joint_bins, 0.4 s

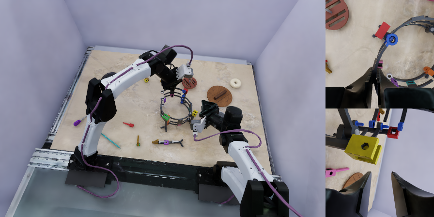R joints 4 55 18 11 -39 -102, 303 -203 148, 65 66 -36, 32 19 93, 33. L joints -39 127 120 -52 23 36, 390 -56 146, 12 -60 -79, -99 -17 -2, 8. Camera -118 -37 864, 47 3 -88, 10 -99 2

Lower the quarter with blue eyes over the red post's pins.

128 128 128 128 128 128 100 128 128 127 128 128 128 0
